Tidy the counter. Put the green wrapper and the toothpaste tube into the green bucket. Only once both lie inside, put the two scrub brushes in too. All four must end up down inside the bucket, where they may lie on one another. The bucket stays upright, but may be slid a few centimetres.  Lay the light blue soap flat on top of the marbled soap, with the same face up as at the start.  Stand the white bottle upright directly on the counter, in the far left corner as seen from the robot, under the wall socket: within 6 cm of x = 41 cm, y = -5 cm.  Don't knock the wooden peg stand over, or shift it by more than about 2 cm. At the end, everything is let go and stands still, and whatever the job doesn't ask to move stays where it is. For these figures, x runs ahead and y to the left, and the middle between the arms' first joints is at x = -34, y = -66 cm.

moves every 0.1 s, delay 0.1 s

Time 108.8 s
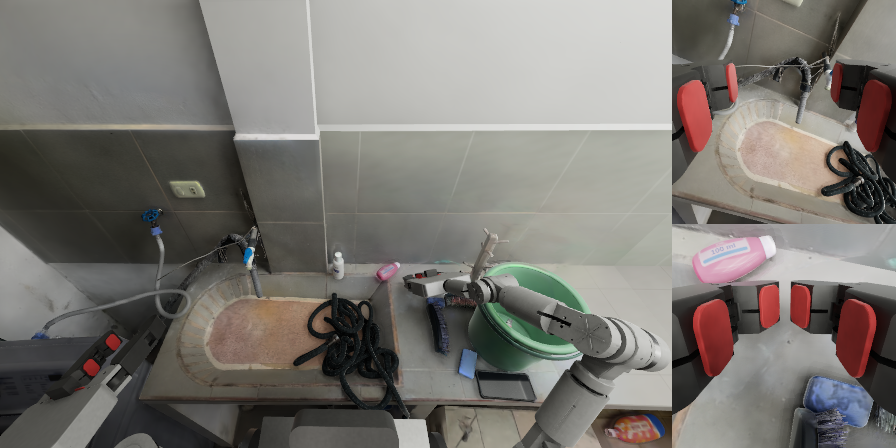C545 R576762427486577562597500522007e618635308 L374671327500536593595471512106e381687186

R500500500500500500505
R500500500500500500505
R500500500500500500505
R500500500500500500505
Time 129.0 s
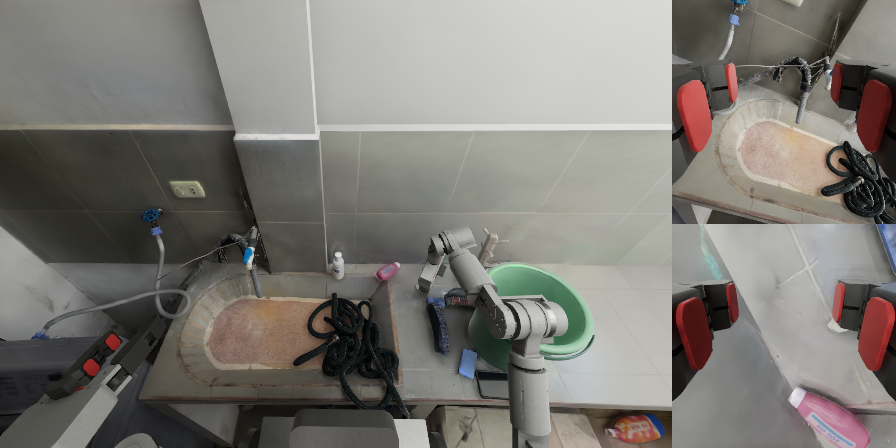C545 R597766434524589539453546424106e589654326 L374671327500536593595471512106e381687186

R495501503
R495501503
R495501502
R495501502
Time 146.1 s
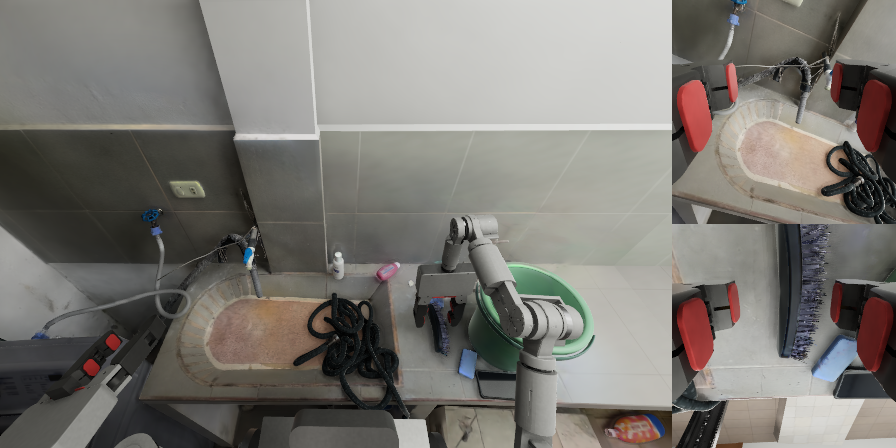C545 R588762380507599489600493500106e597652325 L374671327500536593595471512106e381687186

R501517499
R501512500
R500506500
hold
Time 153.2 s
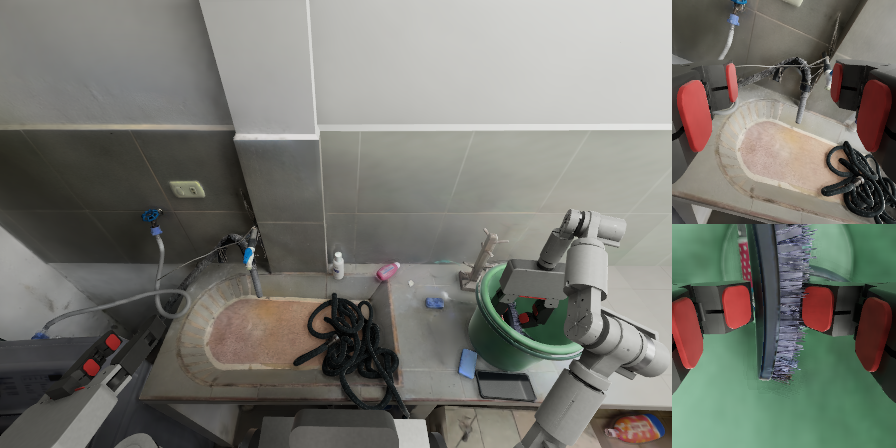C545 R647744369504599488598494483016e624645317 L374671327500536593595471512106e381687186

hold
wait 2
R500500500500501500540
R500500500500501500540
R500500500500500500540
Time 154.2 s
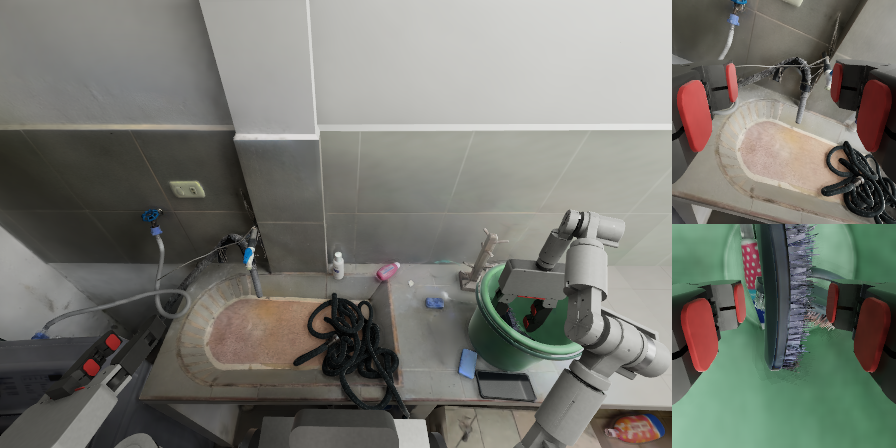C545 R646744369503599489598495483102e624645316 L374671327500536593595471512106e381687186

hold
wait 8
R500482500
R500464499501500500500
R498451498506504500500e497485488
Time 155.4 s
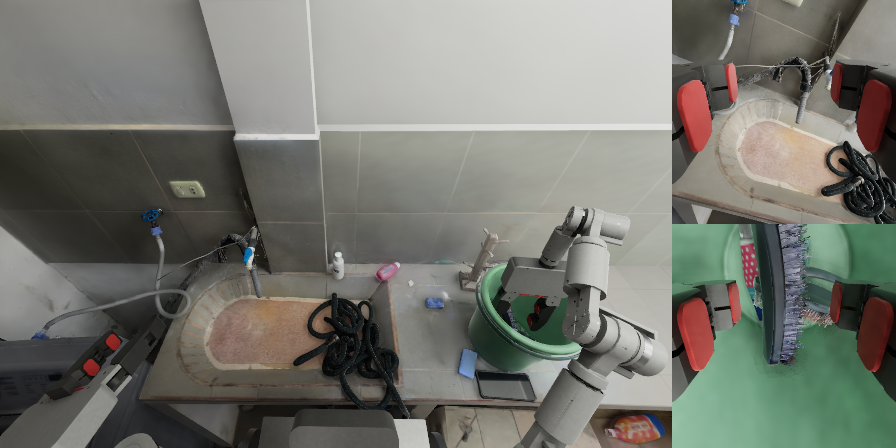C545 R647739369504599489598495482106e624645316 L374671327500536593595471512106e381687186

R497442498510507500500
R496437501514512501500
R493438503516516502500
R483440509517519502500
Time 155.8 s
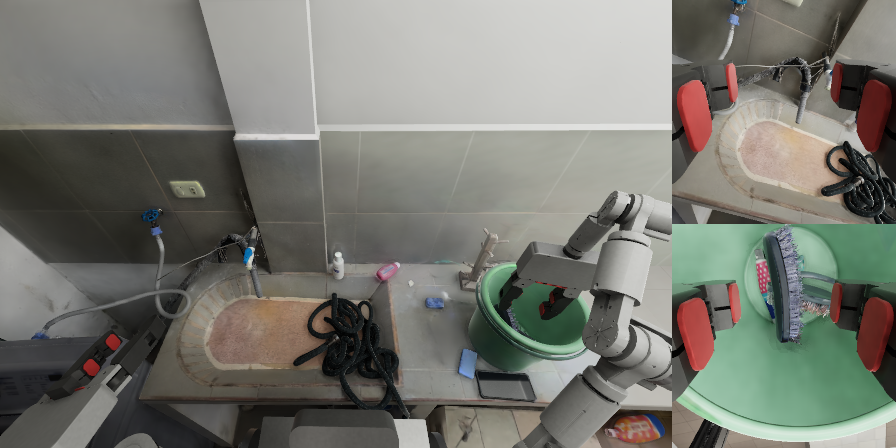C545 R645714369503600505595499468106e623634305 L374671327500536593595471512106e381687186

R473446514516521503500
R461457520514522503500
R453468524511523502500
R448479526509523501500
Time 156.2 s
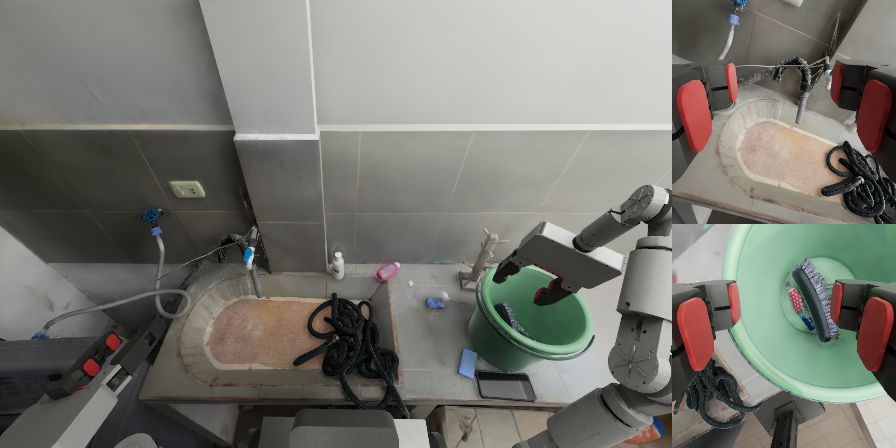C545 R633694376504597526579512440106e615623290 L374671327500536593595471512106e381687186

R446486528508523501500
R445496529507523501500
R445504530506522501500
R453520530504522502500
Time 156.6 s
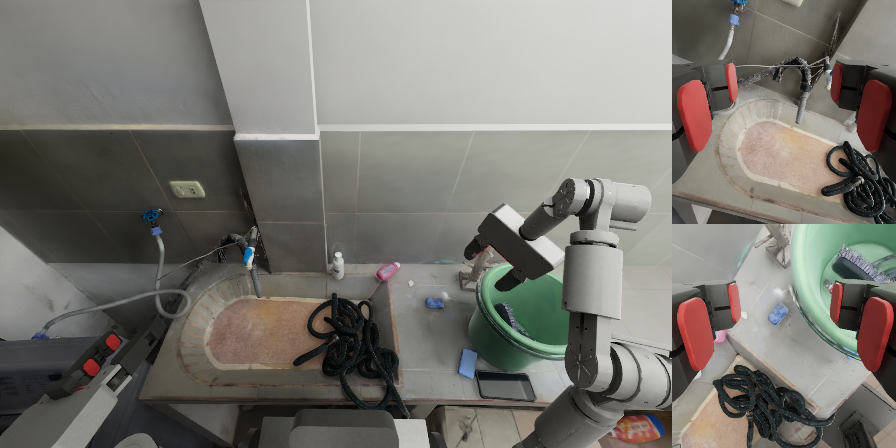C545 R610690388513593534553522418106e596622292 L374671327500536593595471512106e381687186

R458533530503522504500
R473546526502519505500
R484555523501516505500
R494558520500515505500e486513513
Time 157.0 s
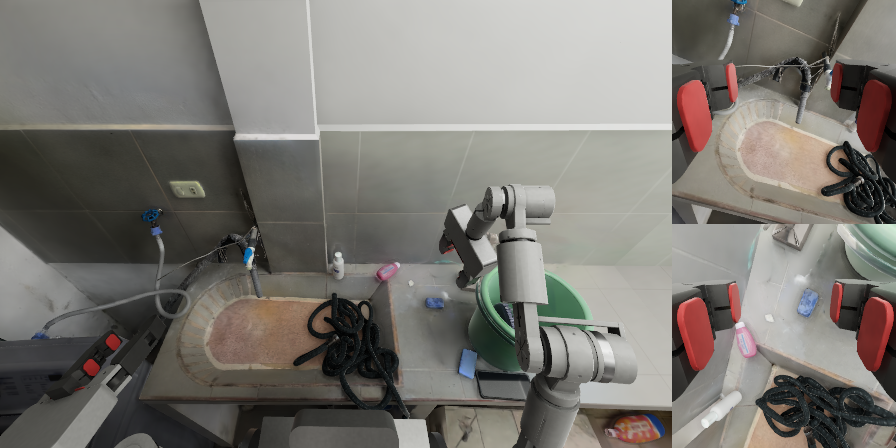C545 R595705401518593533525528407106e582629300 L374671327500536593595471512106e381687186

R498560518500513505500
R501560515499511505500
R503561513499509504500
R503559511499507503500
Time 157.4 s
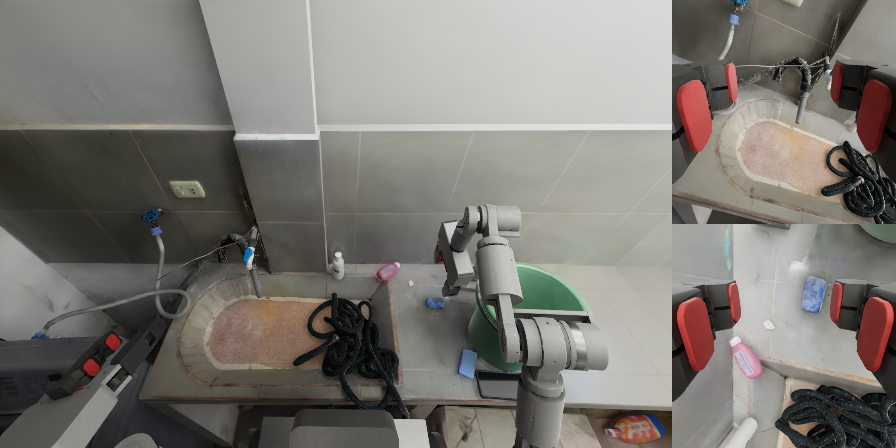C545 R594731407516594529505528404106e579634306 L374671327500536593595471512106e381687186

R503557509500506503500
R502546505500504502500e507506509
R501535502e507504507
R501518501
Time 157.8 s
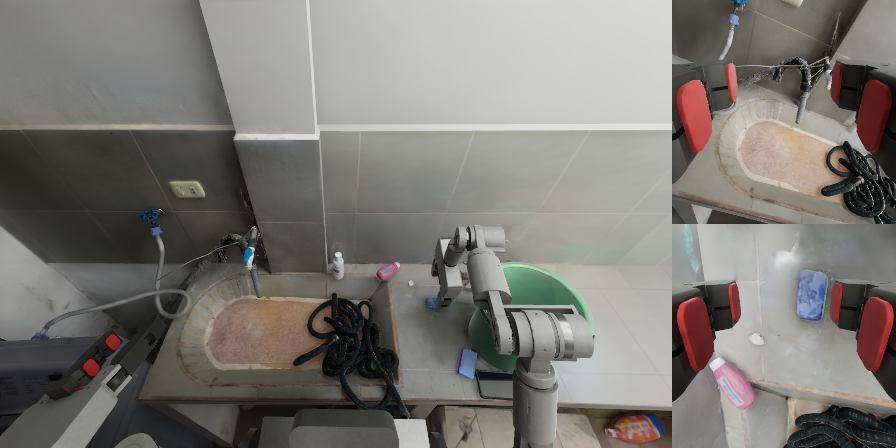C545 R596753410516595527497528404106e580638311 L374671327500536593595471512106e381687186

R500504501
hold
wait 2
R501510499500501500500
R502520498500502500500
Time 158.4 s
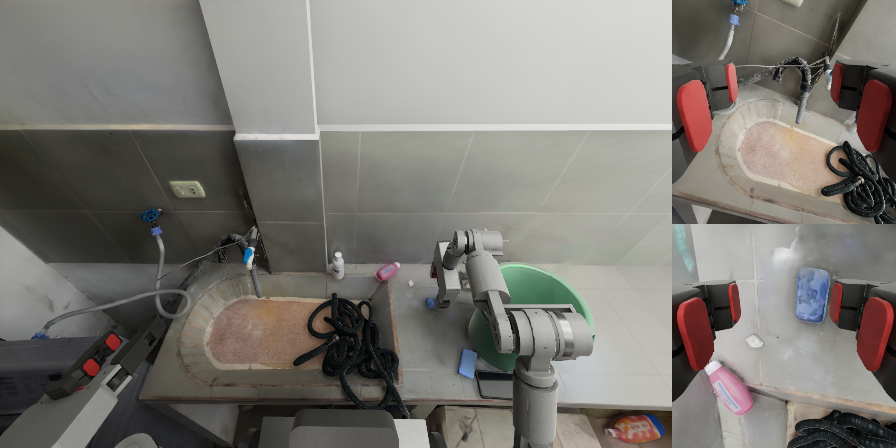C545 R596757411516595527497528404106e580639312 L374671327500536593595471512106e381687186

R501521499
R501519500
R500514500
R500509500e507501503
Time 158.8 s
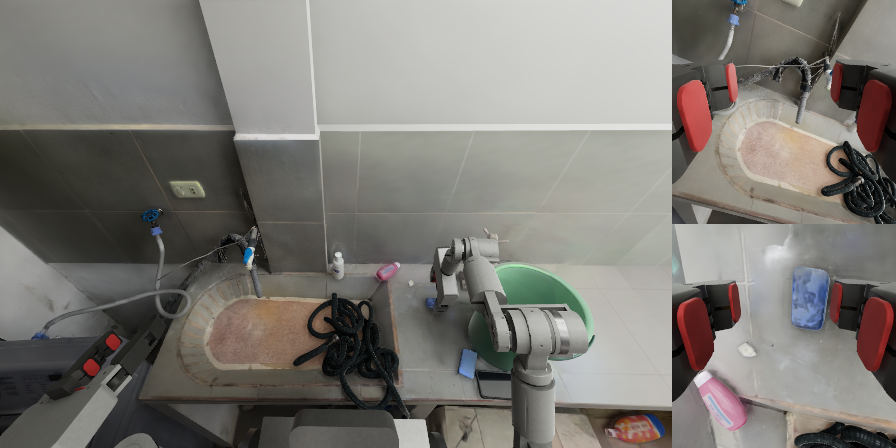C545 R597764410516595527495528404106e580640313 L374671327500536593595471512106e381687186

R500506503e508501504
R500504504
R500501506
R500500508
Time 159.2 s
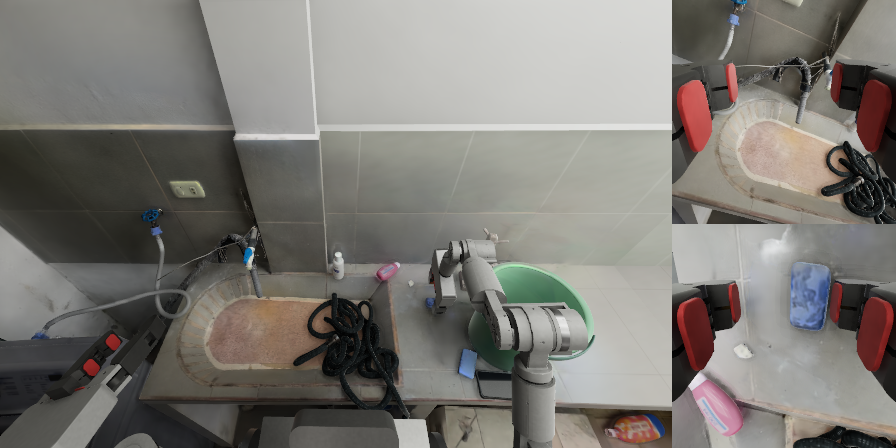C545 R596767411516595527496528404106e582641315 L374671327500536593595471512106e381687186

R500501509
R499501509
R500501508
R500501508
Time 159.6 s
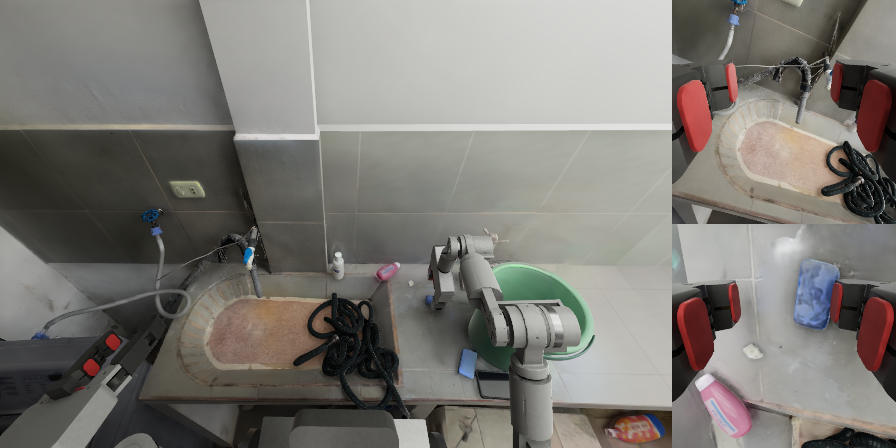C545 R596767415516595527496528404106e582644318 L374671327500536593595471512106e381687186

R500501505
R500501502e506502503
R500498498e507497499
R500496494
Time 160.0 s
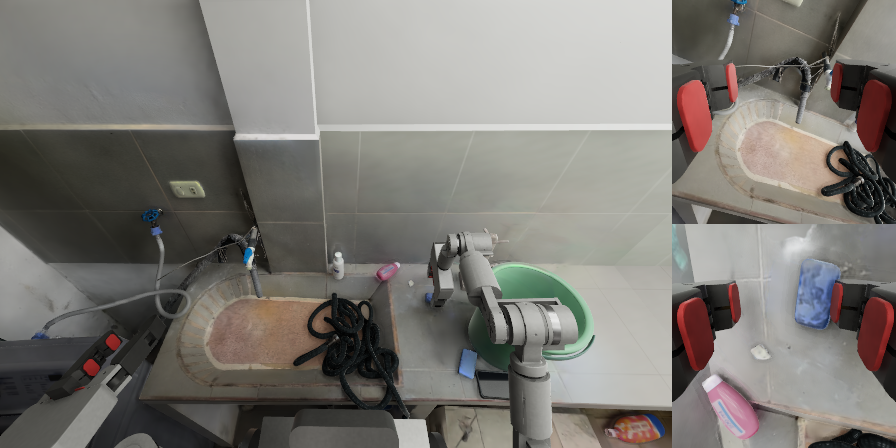C545 R596767417516595527495528404106e583646319 L374671327500536593595471512106e381687186

R500489490
R500481487
R500476487
R501473487
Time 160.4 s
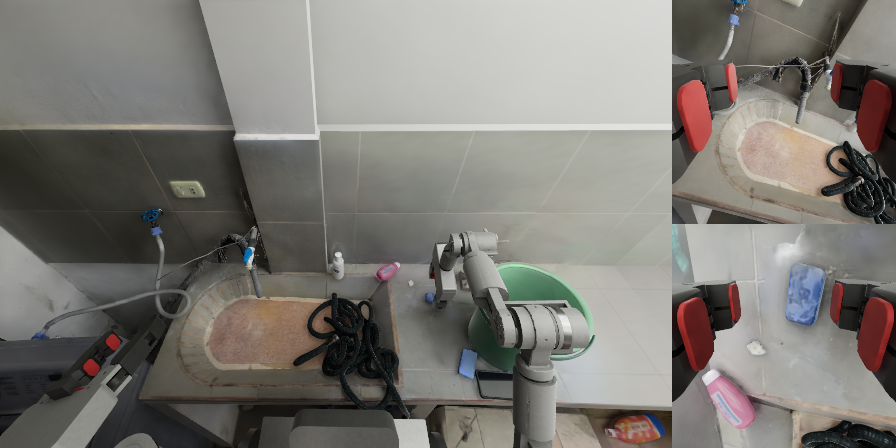C545 R596761413516595527495528404106e584641316 L374671327500536593595471512106e381687186

R501485492
R500496498
hold
hold
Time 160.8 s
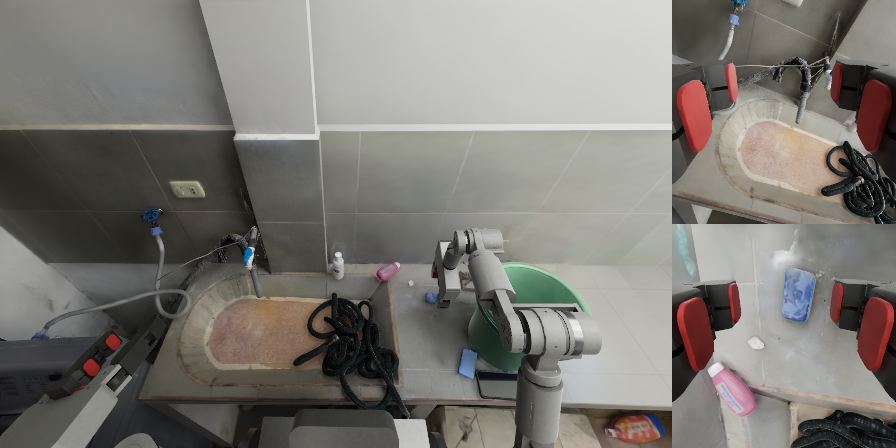C545 R596756410516595527495528404106e583637311 L374671327500536593595471512106e381687186

hold
R503495476498497494500
R506489453496494488500
R508486446495492485500
R508485447495492485500
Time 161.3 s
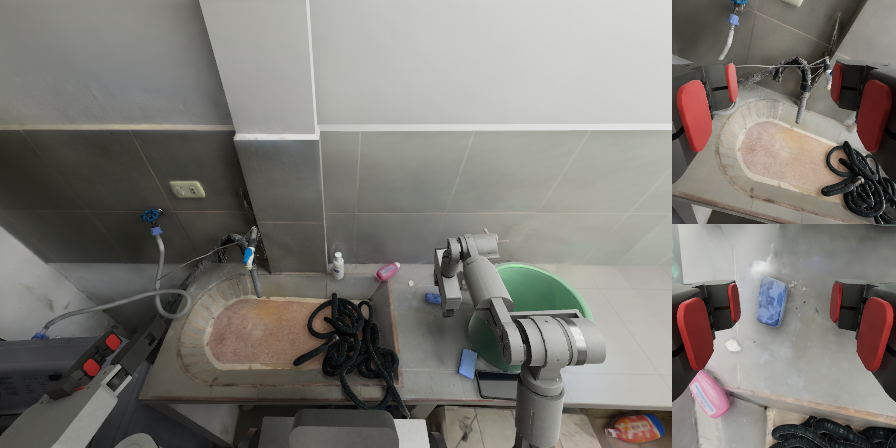C545 R597753397525594524503524403106e578633303 L374671327500536593595471512106e381687186

R509487446495492485500
R509488446495492485500e486488461
R511490446495491484500e490490462
R512492446495491484500
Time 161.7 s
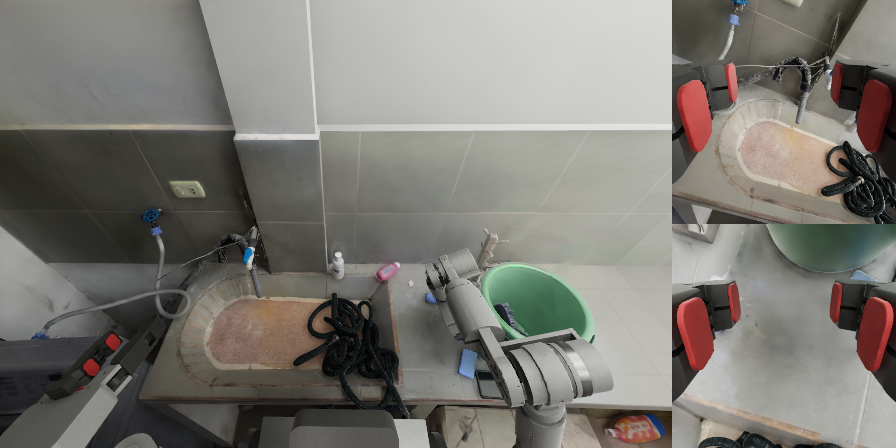C545 R601748373543588521520513403106e568628287 L374671327500536593595471512106e381687186

R516501453496492485500
R519509459496493486500
R517517481498496492500e502500501
R514522500e512498520
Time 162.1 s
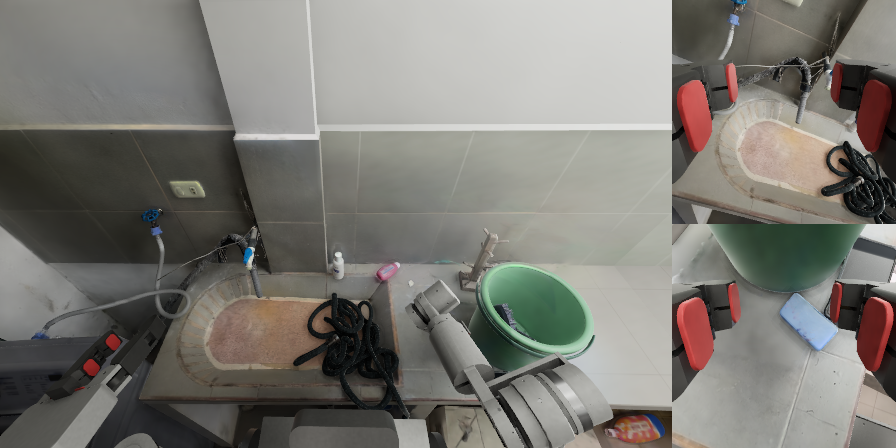C545 R607751354558579520531501405106e561628275 L374671327500536593595471512106e381687186

R507513504
R502504501
hold
hold
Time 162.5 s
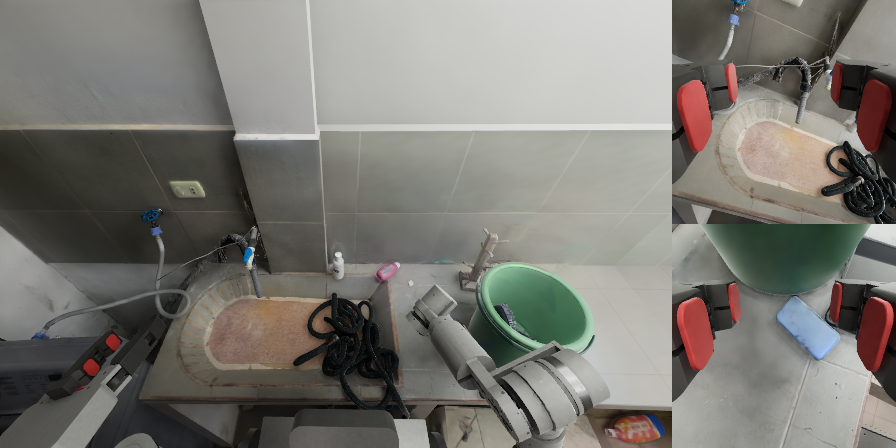C545 R610755354559578520532501405106e563628279 L374671327500536593595471512106e381687186

hold
R508509507504500497500
R515519515508500494500
R514523512505500496500e491511517
R510524506
R507520503
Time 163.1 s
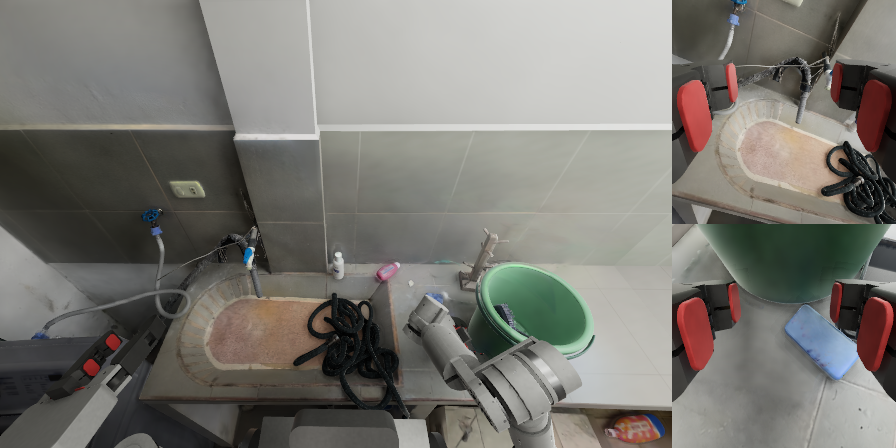C545 R615763359562574526532506405106e559632283 L374671327500536593595471512106e381687186

R505516502
R504510501e511500516
R502506501e514498515
R494504500499499502500
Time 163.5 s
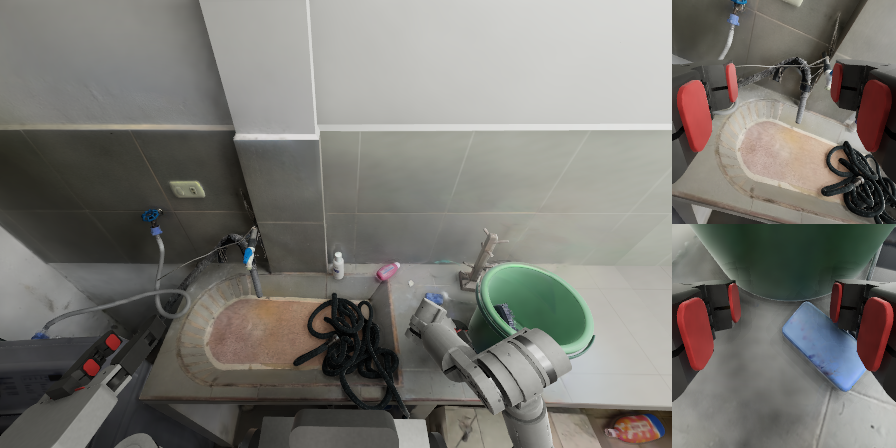C545 R617768359563574526532506405106e561633289 L374671327500536593595471512106e381687186

R485502499498499504500
R479501498498500506500e524492509
R476500498498500507500e529491512
R475501497497500507500
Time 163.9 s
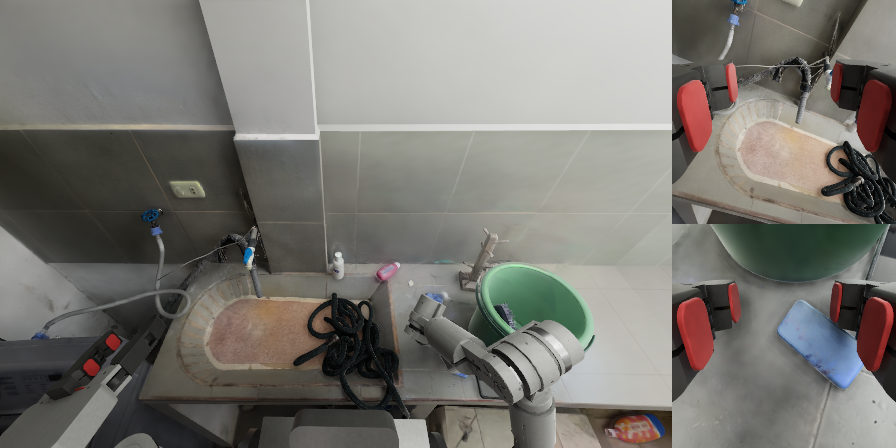C545 R610769359557578524532506406106e568631292 L374671327500536593595471512106e381687186

R475501496497500507500
R475501495497500507500
R476500494497499507500e521496506
R479500494498499506500e520497506
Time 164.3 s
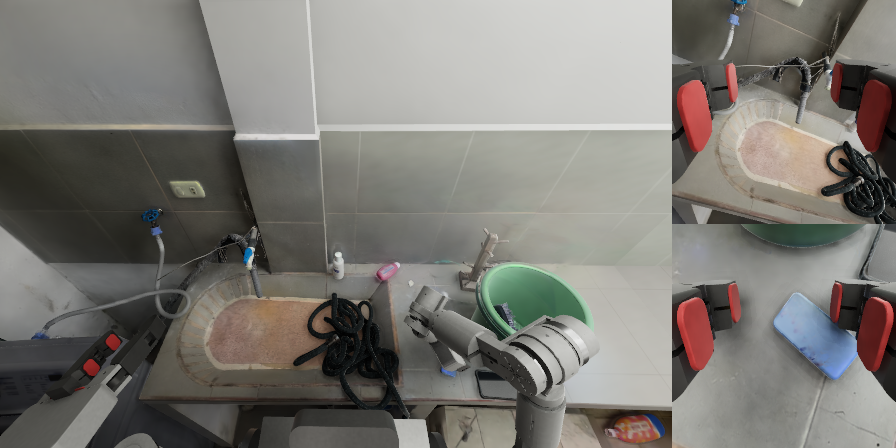C545 R600769358549585521532505405106e576628293 L374671327500536593595471512106e381687186

R482501495498500505500
R490485494497496505500
R496470493496491505500
R496478490493485508500
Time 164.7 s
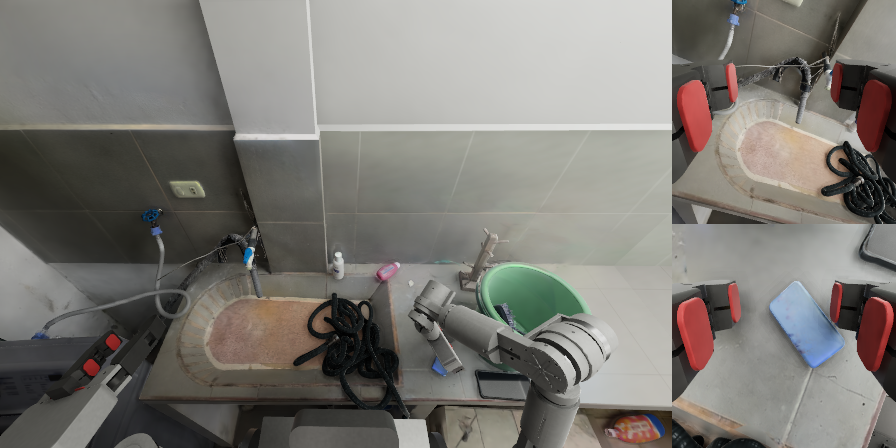C545 R593765356540589520536504407106e587626293 L374671327500536593595471512106e381687186

R495491487490480511500
R495496487491481510500
R495497489493484509500
R496497491493486508500
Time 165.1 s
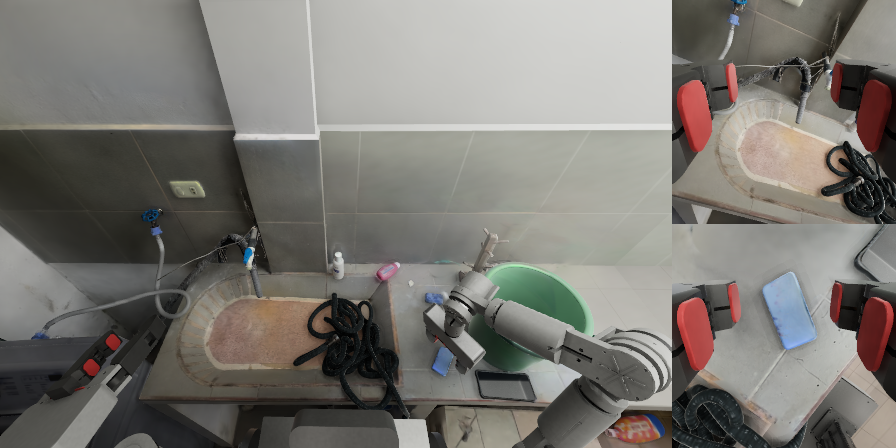C545 R591761351523596517559500419106e612624290 L374671327500536593595471512106e381687186

R497498492494488506500
R498499492495490505500
R498499494496492505500
R499499497498496503500
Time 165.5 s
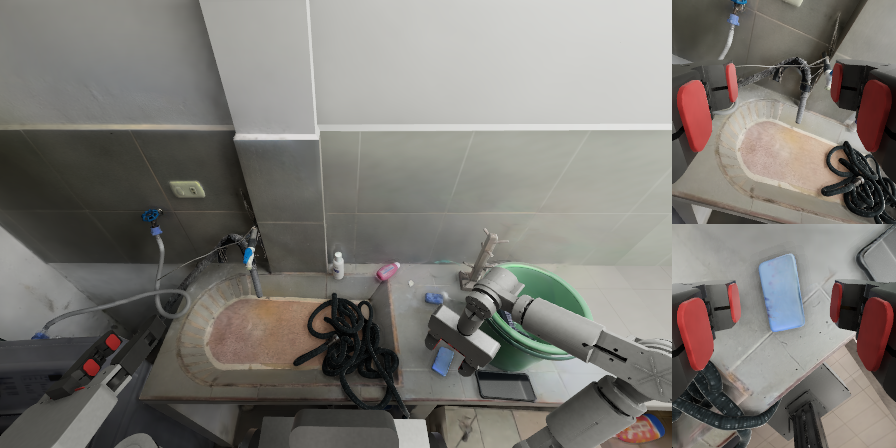C545 R590760347511599511572500431106e625627291 L374671327500536593595471512106e381687186

hold
hold
hold
R501512502500500500495
R501524504500500500495
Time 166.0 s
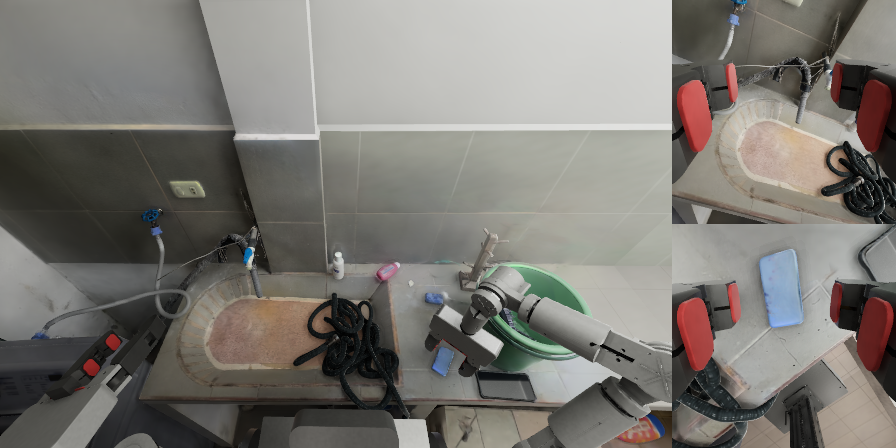C545 R590760346509599511574500433106e628629291 L374671327500536593595471512106e381687186

R500524504500500500495
R500520504500500500495
R500514503500500500495
R500509501500500500495
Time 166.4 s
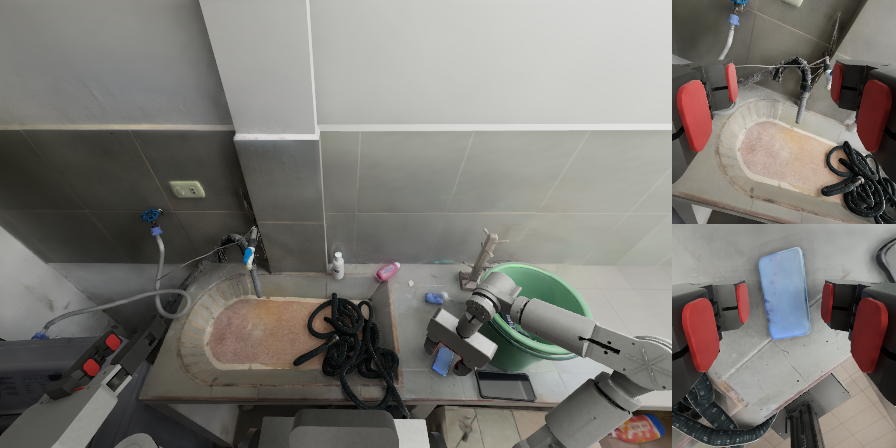C545 R590769348509599511574500433087e628631295 L374671327500536593595471512106e381687186

R500506500500500500495
R500505500500500500495
R500503501500500500495
R500502501500500500495
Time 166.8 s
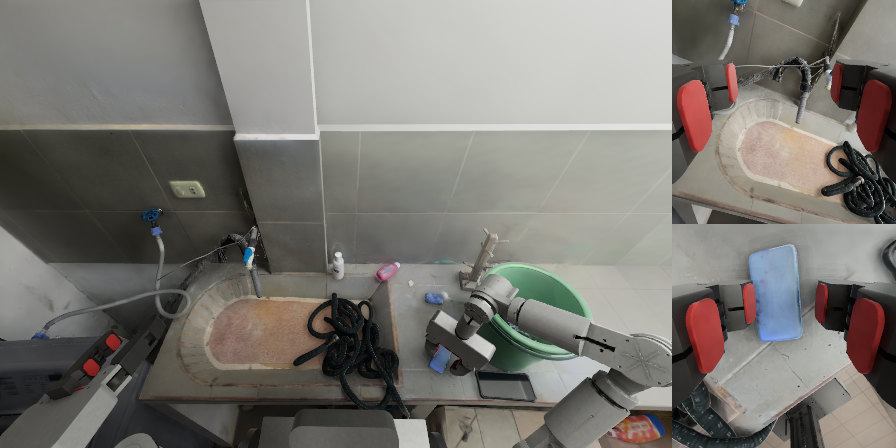C545 R590772349509599511574500433067e628632297 L374671327500536593595471512106e381687186

R500502500500500500495e505506505
R500501500500500500495e506506505
R500502500500500500495
R500502500500500500495
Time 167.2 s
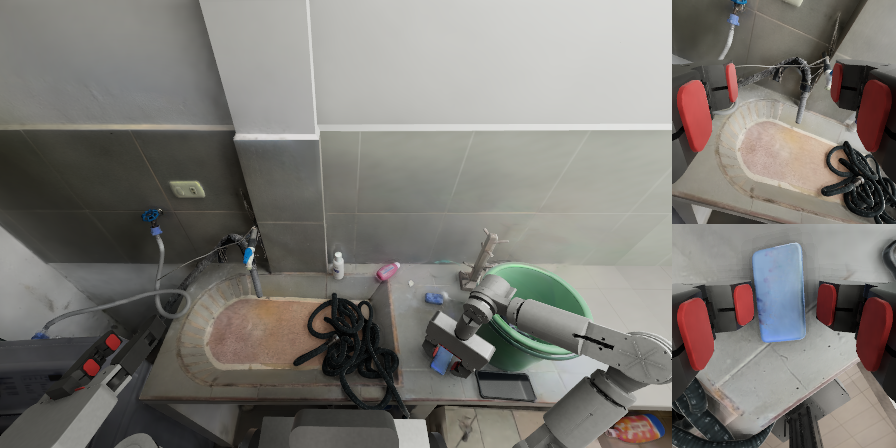C545 R590773348510599511574500433052e629633298 L374671327500536593595471512106e381687186

R500501499500500500495
R500501500500500500495
R500500500500500500495
R500500500500500500495
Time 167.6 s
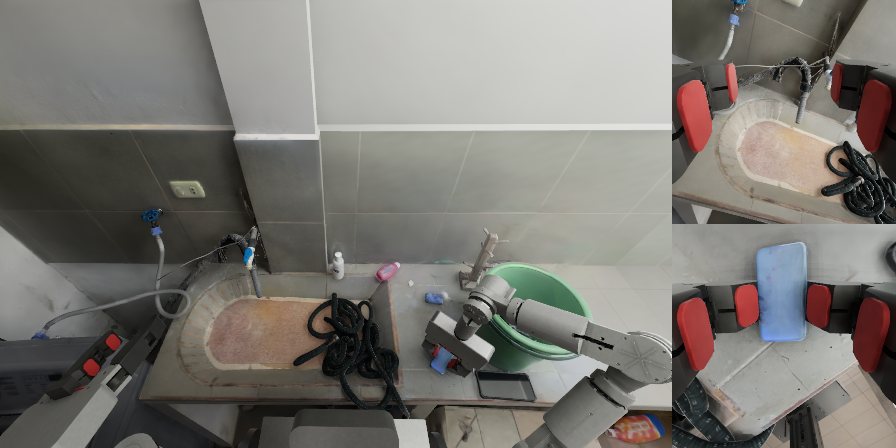C545 R590773349509599511575500433030e629633298 L374671327500536593595471512106e381687186

R500500500500500500495e503503503
R500500500500500500495e503503503
R500488500500500500495
R500475500500500500508
